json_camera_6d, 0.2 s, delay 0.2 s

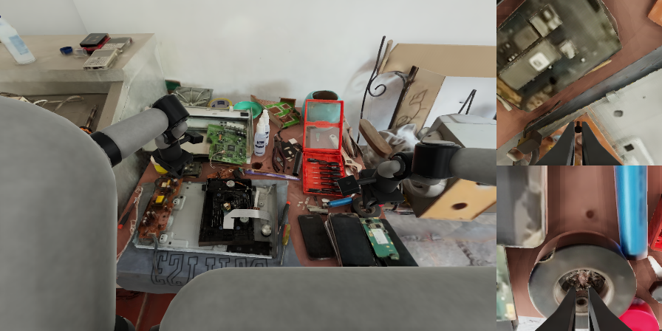R 333 108 620, -1 69 72, -7 -72 69, 8. L -214 30 687, -1 69 73, 82 42 -39, 5. Base. Camera 556, 1 -69 -72
{"right": {"position": [0.333, 0.108, 0.620], "rotation": [-0.998, 0.042, -0.052, -0.066, -0.723, 0.688], "gripper": 0.008}, "left": {"position": [-0.214, 0.030, 0.687], "rotation": [0.573, -0.592, 0.567, 0.819, 0.420, -0.389], "gripper": 0.005}, "base": [0.000, 0.000, 0.000]}

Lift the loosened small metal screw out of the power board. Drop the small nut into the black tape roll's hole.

{"right": {"position": [0.333, 0.113, 0.620], "rotation": [-0.998, 0.043, -0.052, -0.067, -0.717, 0.693], "gripper": 0.004}, "left": {"position": [-0.216, 0.031, 0.687], "rotation": [0.575, -0.587, 0.570, 0.818, 0.424, -0.389], "gripper": 0.000}, "base": [0.000, 0.000, 0.000]}
